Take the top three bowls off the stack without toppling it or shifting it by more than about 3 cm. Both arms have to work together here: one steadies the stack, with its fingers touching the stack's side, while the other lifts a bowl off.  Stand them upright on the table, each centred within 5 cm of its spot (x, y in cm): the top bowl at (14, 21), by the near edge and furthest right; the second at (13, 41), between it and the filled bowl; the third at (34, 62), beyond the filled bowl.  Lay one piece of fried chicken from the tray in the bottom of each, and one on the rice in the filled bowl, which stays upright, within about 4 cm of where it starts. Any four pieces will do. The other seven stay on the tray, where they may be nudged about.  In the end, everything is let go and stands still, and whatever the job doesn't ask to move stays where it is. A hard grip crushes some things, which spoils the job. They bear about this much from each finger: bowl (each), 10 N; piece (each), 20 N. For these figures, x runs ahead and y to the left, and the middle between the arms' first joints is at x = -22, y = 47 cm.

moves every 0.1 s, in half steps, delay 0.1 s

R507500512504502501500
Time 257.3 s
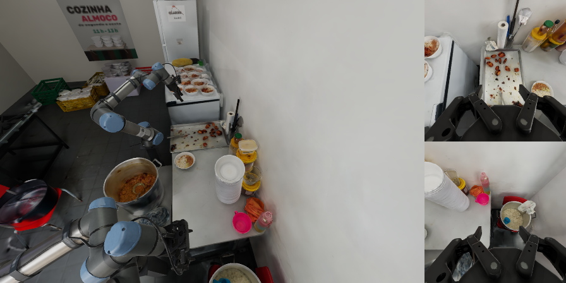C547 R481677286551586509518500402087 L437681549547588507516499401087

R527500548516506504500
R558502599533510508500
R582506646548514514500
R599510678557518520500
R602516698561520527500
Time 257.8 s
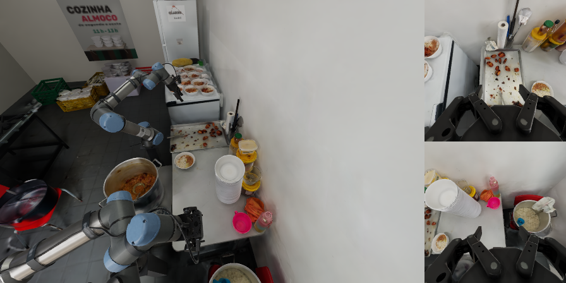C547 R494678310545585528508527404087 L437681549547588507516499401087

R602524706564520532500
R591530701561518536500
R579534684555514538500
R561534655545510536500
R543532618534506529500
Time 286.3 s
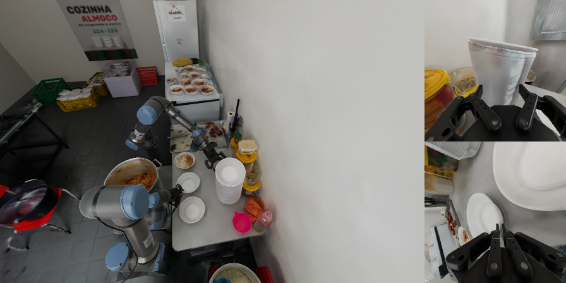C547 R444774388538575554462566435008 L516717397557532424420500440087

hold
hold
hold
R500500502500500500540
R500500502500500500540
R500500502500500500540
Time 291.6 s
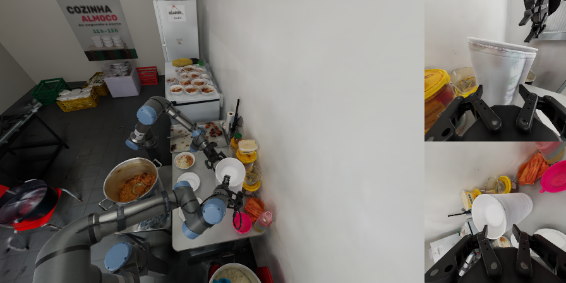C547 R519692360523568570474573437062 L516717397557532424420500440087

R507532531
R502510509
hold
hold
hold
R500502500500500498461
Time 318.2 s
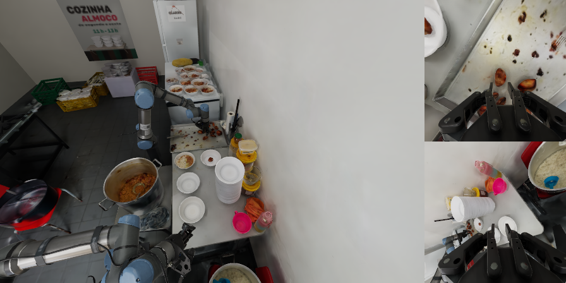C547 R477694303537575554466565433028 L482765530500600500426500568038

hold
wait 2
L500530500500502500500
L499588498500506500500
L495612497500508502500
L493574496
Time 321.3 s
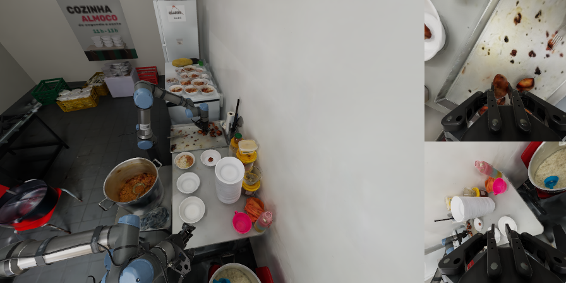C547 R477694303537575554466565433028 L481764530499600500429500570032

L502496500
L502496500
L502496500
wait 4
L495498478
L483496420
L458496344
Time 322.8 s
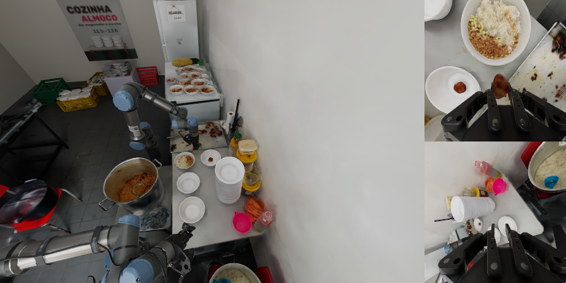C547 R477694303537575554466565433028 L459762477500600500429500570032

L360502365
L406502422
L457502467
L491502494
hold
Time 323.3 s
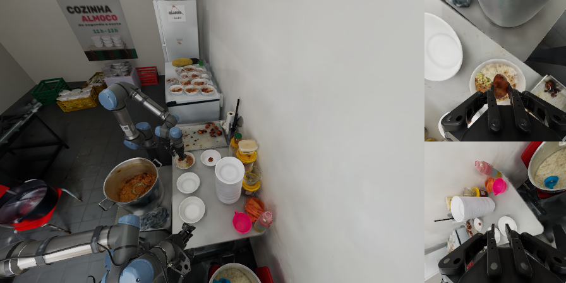C547 R477694303537575554466565433028 L436762453500600500429500570032

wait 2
L500528500
L498576501
L495596503
L495562503
L498518501
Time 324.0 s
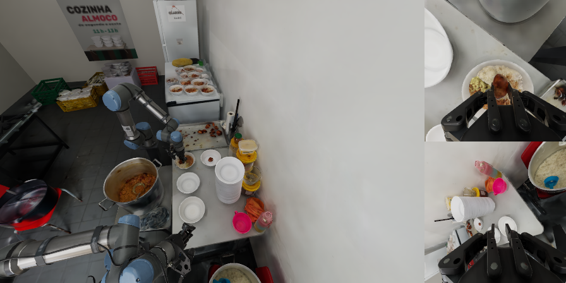C547 R477694303537575554466565433028 L435775454500600500429500570032

hold
hold
hold
L500500500500500500514
L500500500500500500514
L500500500500500500514
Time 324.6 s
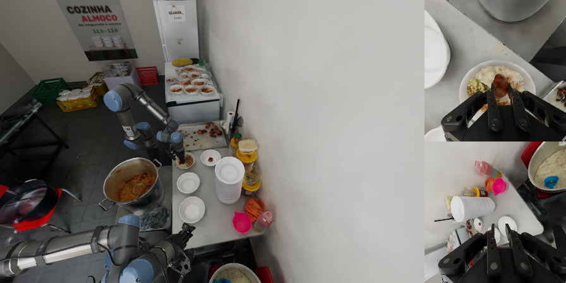C547 R477694303537575554466565433028 L435774454500600500429500570037

hold
hold
hold
L502476500
L502432500
L502414500
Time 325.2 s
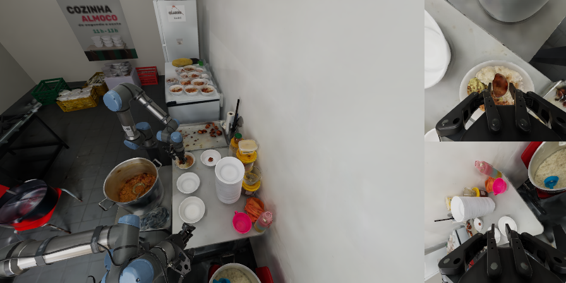C547 R477694303537575554466565433028 L435772454500600500429500570046

L500444500
L500484500
hold
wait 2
L509500506500494500500
L528500527500480500500
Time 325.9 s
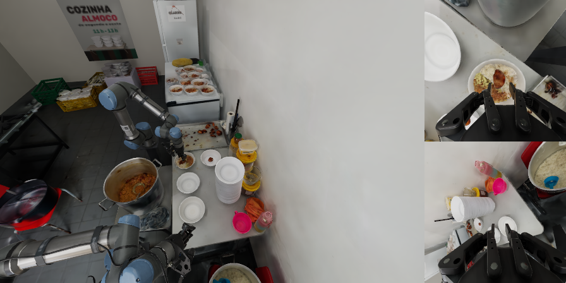C547 R477694303537575554466565433028 L435763454500600500428500570046

L555500561500458500500
L579502598500438500500
L594504630500422500500
L601504660500408500500
L597504686500400500500
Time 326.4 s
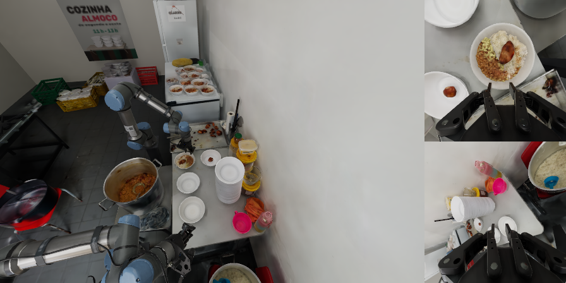C547 R477694303537575554466565433028 L453763477500600500404500527046

L586504706500394500500
L570506719500392500500
L551506720500394500500
L530506713500400500500
L512506694500412500500
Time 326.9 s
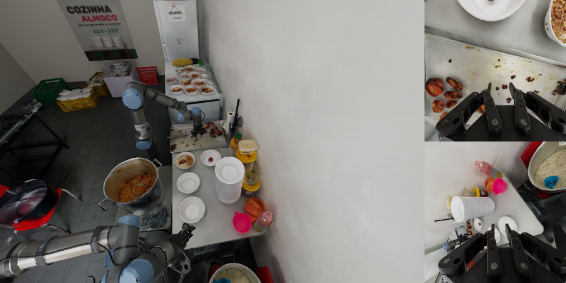C547 R477694303537575554466565433028 L467764521500600500412500452046

L499506666500424500500
L494506626500444500500
L494504577500464500500
L496502534500486500500
L498500508
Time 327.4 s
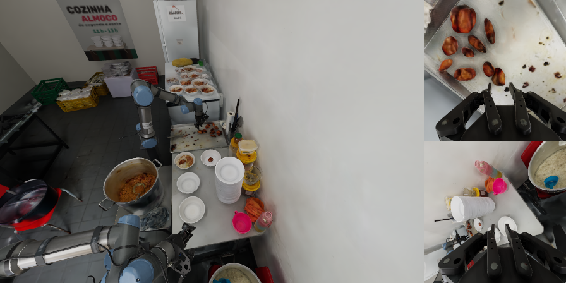C547 R477694303537575554466565433028 L467766552500600500446500416046

hold
hold
hold
L502530500
L502584500
L500608498
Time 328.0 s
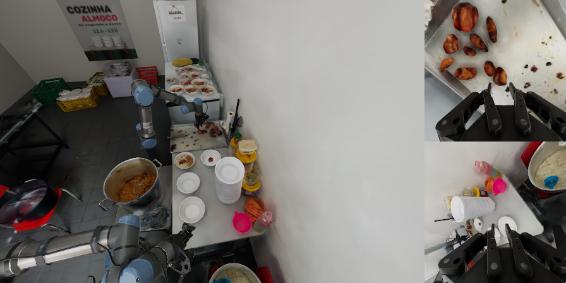C547 R477694303537575554466565433028 L468771553500600500445500416046

L499570498
L499522498
hold
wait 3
L498500500500502500493
L500500500500502500493
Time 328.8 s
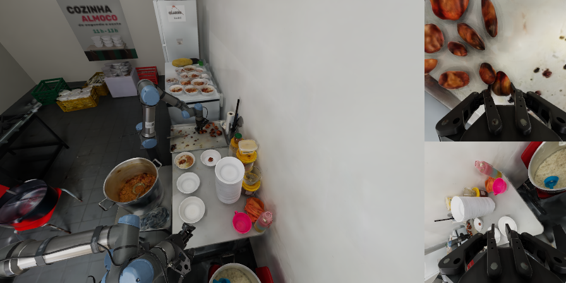C547 R477694303537575554466565433028 L468780553500600500445500416046

L500498500500502500493
hold
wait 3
L501466502
L501404502
L500378500
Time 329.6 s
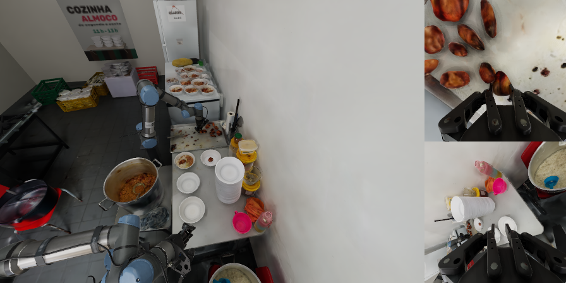C547 R477694303537575554466565433028 L468773553500600500444500417039

L498420500
L498476500
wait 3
L504502491
L519500465500506500500
L536500427500512500500
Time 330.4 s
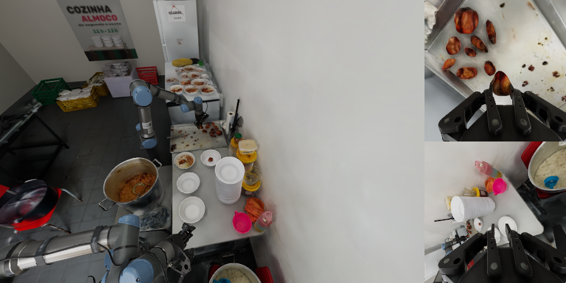C547 R477694303537575554466565433028 L469763551500600500444500417039

L551498385500520502500
L558498345500526502500
L559496310500530500500
L552498278500534500500
L536498251500536500500
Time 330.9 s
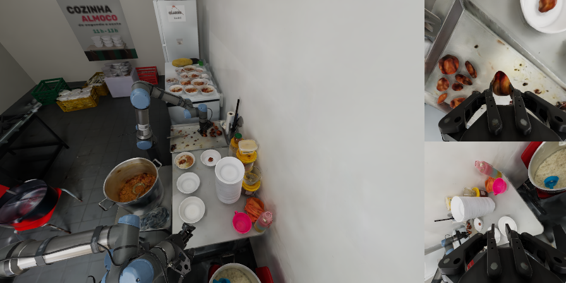C547 R477694303537575554466565433028 L480762519500600500430500429039

L514500232500540500500
L488500221500540500500
L461502219500540502500
L435502225500538502500
L415502241500536500500
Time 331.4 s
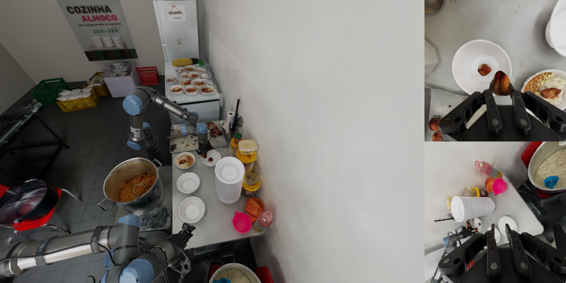C547 R477694303537575554466565433028 L479761457500600500411500454039

L401502266500534500500
L398504300500530500500
L405504339502524500500
L422504380500518500500
L449504430500510500500
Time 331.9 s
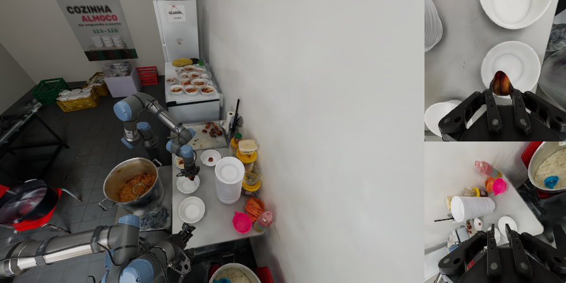C547 R477694303537575554466565433028 L458762409500600500403500477039

L478504472
L496502493
hold
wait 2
L502538500
L501604502
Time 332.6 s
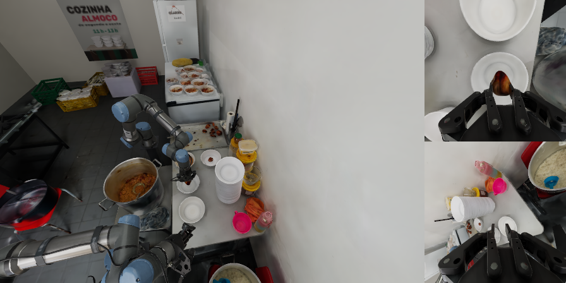C547 R477694303537575554466565433028 L454763403500600500402500480039

L499630506
L497584505
L500524502
hold
hold
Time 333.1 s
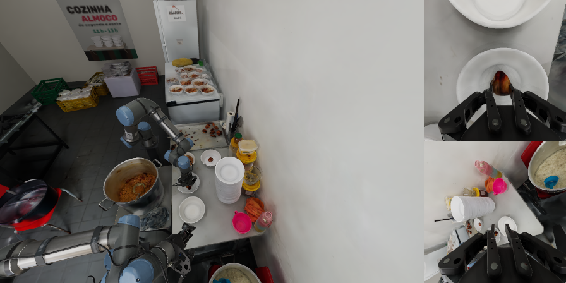C547 R477694303537575554466565433028 L454779403500600500402500480039

hold
L500500500502500500507
L500500500500500500507
L500500500500500500507
hold
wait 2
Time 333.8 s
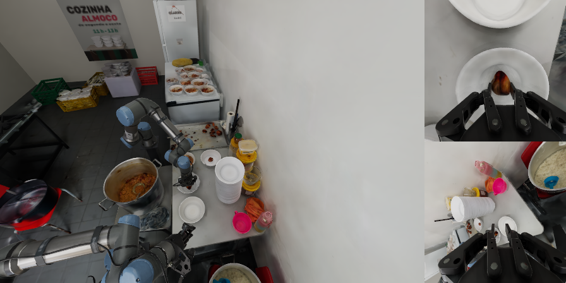C547 R477694303537575554466565433028 L454779403500600500402500480046

L502464499
L502402499
L500378500
L498422501
L498478501
hold
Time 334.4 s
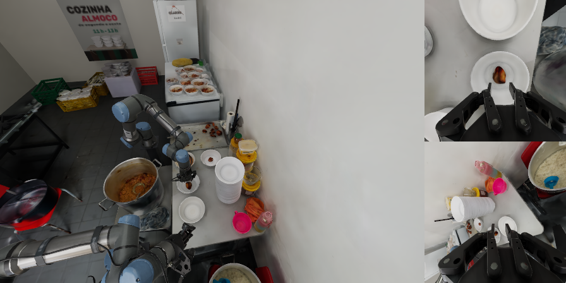C547 R477694303537575554466565433028 L454763403500600500402500480046

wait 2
L502502500
L505502505500504500500
L510502511500506500500
L517502516500510500500
L521500522500512500500
L526500527500516500500
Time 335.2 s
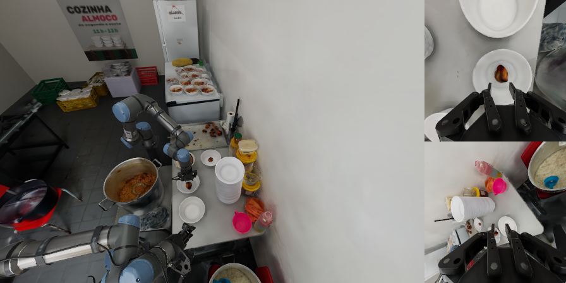C547 R477694303537575554466565433028 L456763405500600500401500484046

L531502532500518500500
L536502538500520500500
L539502542500524500500
L542502549500526500500
L544502554500528500500
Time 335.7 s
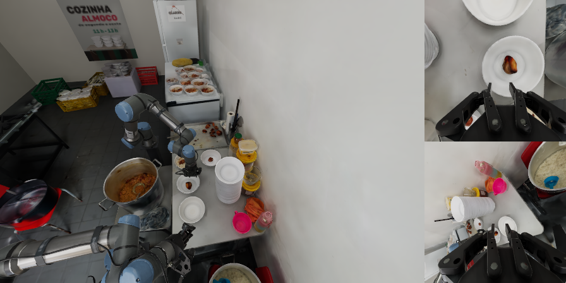C547 R477694303537575554466565433028 L465763415500600500400500503046

L547502559500530500500
L549502561500532500500
L550502566500534500500
L549502570500534500500
L549502576500536500500
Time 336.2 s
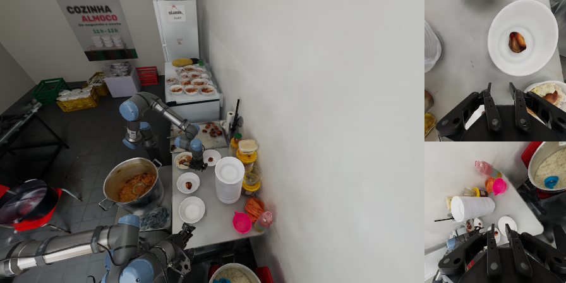C547 R477694303537575554466565433028 L476763429500600500404500528046

L549504580500538500500
L550502584500538500500
L547502586500540500500
L547502588500540500500
L544502591500542502500
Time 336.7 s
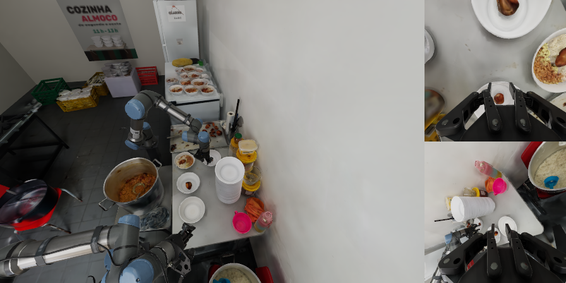C547 R477694303537575554466565433028 L486764447500600500416500554046

L541502594500542500500
L538504596500542500500
L536504597500542500500
L534502597500542500500
L530502598500542500500
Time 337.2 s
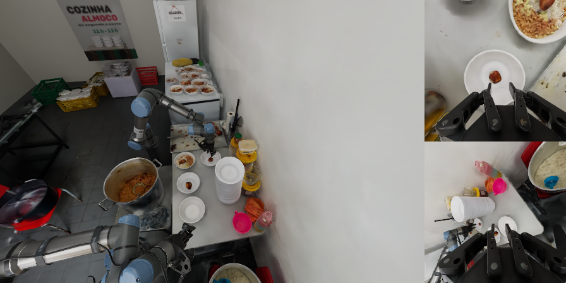C547 R477694303537575554466565433028 L495764469500600500439500579046

L526504597500540500500
L523504598500540500500
L520502597500540500500
L516502594500540500500
L513502592500538502500
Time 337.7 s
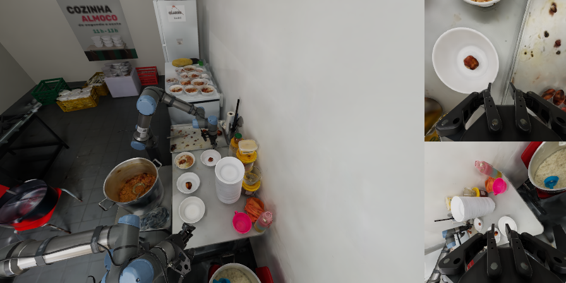C547 R477694303537575554466565433028 L501765494500600500471500596046

L511502589500538500500
L509502589500536500500
L506504584500536500500
L503502581500534500500
L502504577500532500500
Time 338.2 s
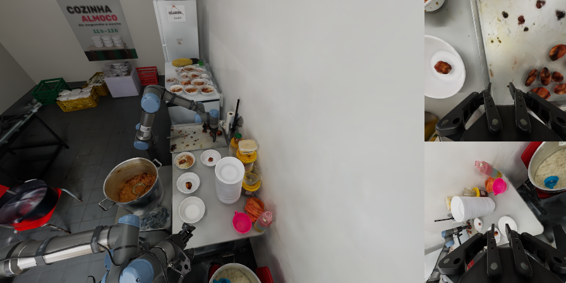C547 R477694303537575554466565433028 L503765512500600500497500600046

L499504572500528500500
L498502565500526500500
L497502561500524502500
L496502557500524500500
L496502550500520500500
